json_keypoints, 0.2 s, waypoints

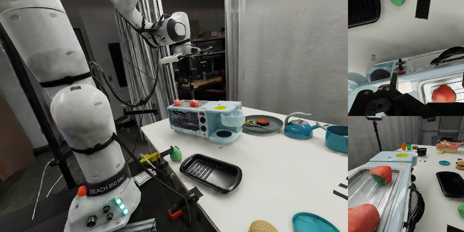R 451 236 334, -4 3 -100, -16 99 3, 88. Camera 56 -424 466, 39 86 -33, 87 -46 -17
{"arm": {"points": [455.7, 233.1, 453.4, 459.0, 183.0, 331.7, 442.1, 290.0, 335.5]}}

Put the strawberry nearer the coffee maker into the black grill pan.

{"arm": {"points": [522.7, 295.4, 436.1, 526.0, 243.6, 315.1, 511.7, 351.1, 317.3]}}
